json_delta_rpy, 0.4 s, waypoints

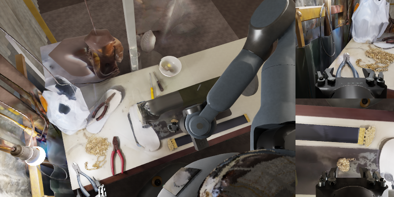R 258 -207 39, 31 -8 -95, 33 95 3, 53. L 324 239 25, 92 -6 -39, -7 -100 0, 73. Camera 142 62 939, 30 -27 -92, -67 -74 0

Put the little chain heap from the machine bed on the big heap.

{"right": {"position": {"x": 5.6, "y": -15.1, "z": -4.5}, "rotation": {"roll": -2.1, "pitch": -1.9, "yaw": -1.3}, "grip": 0.52}, "left": {"position": {"x": -0.6, "y": 0.6, "z": 10.8}, "rotation": {"roll": -0.1, "pitch": -0.5, "yaw": -0.1}, "grip": 0.72}}
